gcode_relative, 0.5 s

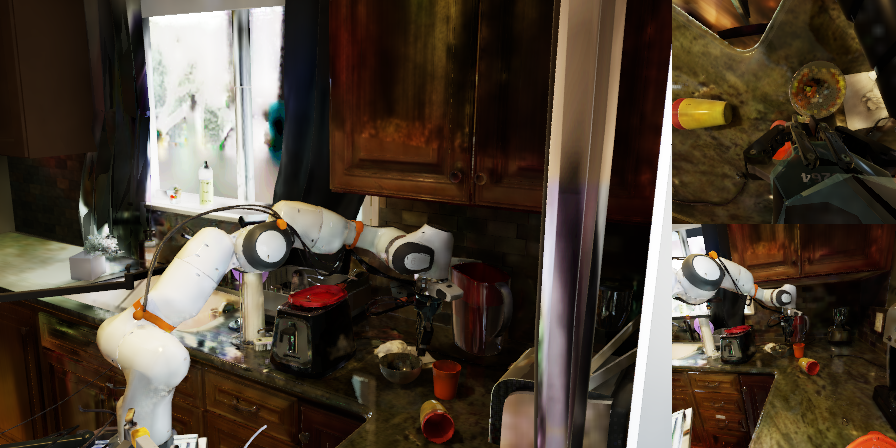R 676 273 114, -10 3 -99, 14 99 1, 26. Camera 224 -1252 810, 14 97 -22, 99 -14 0

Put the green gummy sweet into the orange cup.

G91 G1 X31.6 Y-27.8 Z-1.6 A-0.6 B-3.3 C2.9 S24.4
